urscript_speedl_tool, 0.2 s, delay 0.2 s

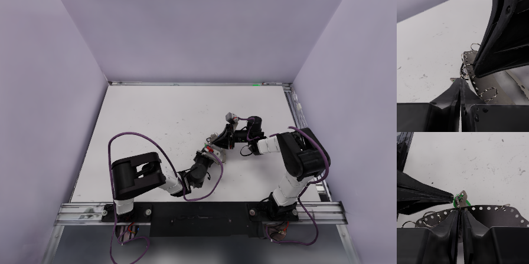R 76 754 397, -99 12 4, 8 36 93, 2. L 42 748 375, 32 5 95, 91 25 -32, 2. Camera 854, 0 86 52, 100 0 0

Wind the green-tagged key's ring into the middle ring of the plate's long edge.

speedl(in_tool([0.001, -0.001, 0.002, 0.01, 0.00, -0.01]), a=5) # right
rq_move(255) # right
speedl(in_tool([0.000, 0.000, 0.000, 0.00, 0.00, 0.00]), a=5) # left
rq_move(255) # left
